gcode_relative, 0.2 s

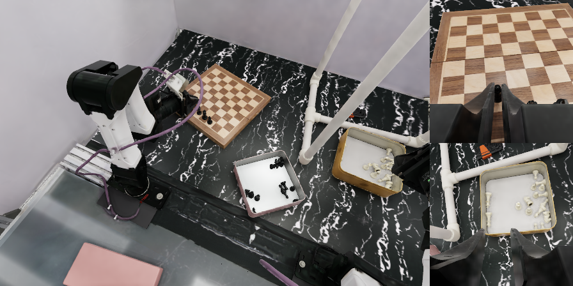R 269 -321 236, 90 -1 -43, -8 -98 -16, 30. L 354 278 64, 91 -40 -11, -41 -91 0, 8. Camera -120 -10 712, 45 20 -87, 42 -91 1

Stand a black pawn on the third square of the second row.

T1 G91 G1 X0.0 Y0.0 Z0.0 A0.0 B0.0 C0.0 S29.3
T2 G91 G1 X-0.3 Y-0.2 Z-2.4 A-0.1 B0.2 C0.0 S21.6
